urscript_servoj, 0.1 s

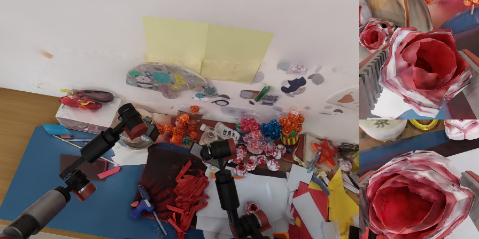R joints 139 -112 -104 -74 -19 114 40, 444 -133 131, 28 -13 -95, -41 -91 1, 52. L joints -136 -101 135 -79 -23 106 -26, 515 132 170, 18 -10 -98, -45 -89 1, 46. Camera 33 -25 1258, 46 2 -89, 8 -100 2
servoj([2.4344, -1.9629, -1.8072, -1.2888, -0.3345, 1.9845, 0.6942]) # right
rq_move(67) # right
servoj([-2.3772, -1.7650, 2.3640, -1.3722, -0.3993, 1.8551, -0.4452]) # left
rq_move(87) # left

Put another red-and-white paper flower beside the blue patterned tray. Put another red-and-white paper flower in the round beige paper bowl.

servoj([2.4784, -2.0095, -1.8345, -1.1945, -0.2786, 1.9240, 0.6074]) # right
rq_move(68) # right
servoj([-2.4395, -1.6255, 2.3113, -1.3191, -0.5609, 1.7773, -0.0320]) # left
rq_move(90) # left
